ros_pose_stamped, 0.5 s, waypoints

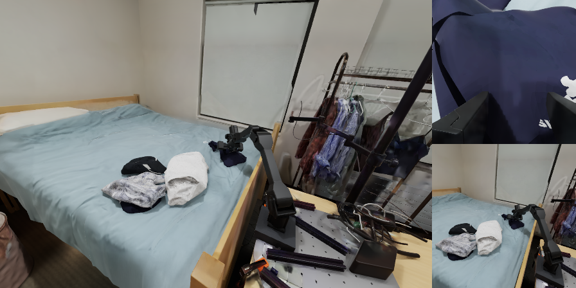R 404 -489 88, 46 -56 -69, -81 -58 -7, 38. Camera 77 513 599, 35 -84 -41, -90 -43 9
pose: {position: {x: 0.4044, y: -0.4893, z: 0.0880}, orientation: {x: 0.811, y: -0.432, z: 0.365, w: 0.152}}
gripper: {position: 0.0382}

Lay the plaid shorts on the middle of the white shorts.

pose: {position: {x: 0.4028, y: -0.4831, z: 0.1194}, orientation: {x: 0.808, y: -0.425, z: 0.378, w: 0.153}}
gripper: {position: 0.0364}
